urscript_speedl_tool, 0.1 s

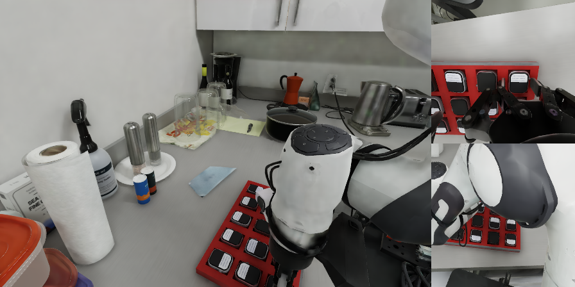R 137 453 234, 2 100 0, -45 1 -89, 56. Camera 483, 1 48 88, 100 -2 0

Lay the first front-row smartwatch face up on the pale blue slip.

speedl(in_tool([-0.005, 0.016, -0.010, -0.10, -0.10, 0.02]), a=5)
rq_move(92)
